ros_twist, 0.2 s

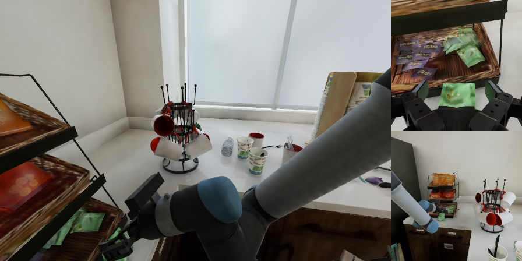R 599 257 111, 74 40 -54, 43 -90 -8, 85. Camera 277 341 475, 62 -70 -36, -74 -67 1

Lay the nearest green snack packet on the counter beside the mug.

twist: {linear: {x: 0.003, y: 0.005, z: -0.030}, angular: {x: -0.02, y: -0.07, z: 0.02}}
gripper: {position: 0.085}
